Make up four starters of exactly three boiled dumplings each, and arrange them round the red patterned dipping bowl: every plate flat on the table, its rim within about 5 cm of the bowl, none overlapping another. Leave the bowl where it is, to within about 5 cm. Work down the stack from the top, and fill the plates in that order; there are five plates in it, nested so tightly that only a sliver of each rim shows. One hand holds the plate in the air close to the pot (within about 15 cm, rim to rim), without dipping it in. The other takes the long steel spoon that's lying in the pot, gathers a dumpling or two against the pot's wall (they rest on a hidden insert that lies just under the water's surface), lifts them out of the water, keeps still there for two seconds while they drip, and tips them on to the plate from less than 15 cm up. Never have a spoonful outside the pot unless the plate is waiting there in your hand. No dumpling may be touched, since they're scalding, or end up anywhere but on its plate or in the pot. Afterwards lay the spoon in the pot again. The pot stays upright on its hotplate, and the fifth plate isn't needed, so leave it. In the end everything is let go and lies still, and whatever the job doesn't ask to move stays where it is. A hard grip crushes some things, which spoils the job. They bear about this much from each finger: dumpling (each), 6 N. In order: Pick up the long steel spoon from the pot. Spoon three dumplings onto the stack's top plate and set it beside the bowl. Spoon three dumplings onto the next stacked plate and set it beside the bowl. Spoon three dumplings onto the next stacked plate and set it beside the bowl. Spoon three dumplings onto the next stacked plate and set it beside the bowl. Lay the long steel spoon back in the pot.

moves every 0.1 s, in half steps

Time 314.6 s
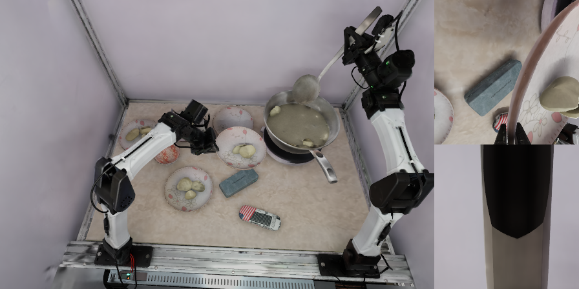C557 R601607422463470588591509541009 L502696371557582507581443513005

hold
hold
R498496498
R498496498
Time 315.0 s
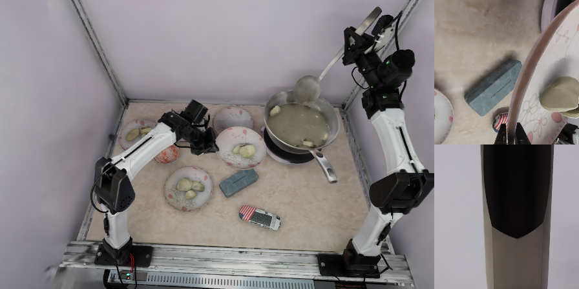C557 R602607422463470588591508541009 L502696371557582507581443513005

R498496498
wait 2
R500502498498506502492
R504504498494512502492
R510512498486524507492
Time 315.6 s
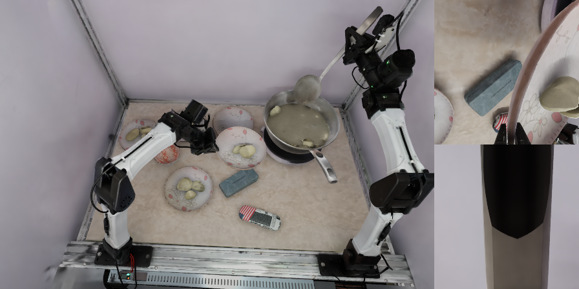C557 R603607423466471589592509538009 L502696371557582507581443513005

R514520497480534509492
R518522491476542511492
R517520481474546511492
R523516471474548511492
